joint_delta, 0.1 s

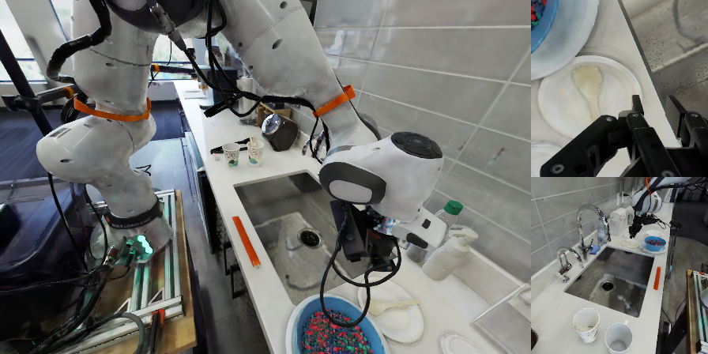R joints -28 24 -5 -116 19 149 -25, 543 -339 294, 19 2 -98, 40 91 10, 29. Camera 159 -518 746, 33 75 -57, 93 -37 5

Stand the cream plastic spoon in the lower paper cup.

R476573505578489521434501
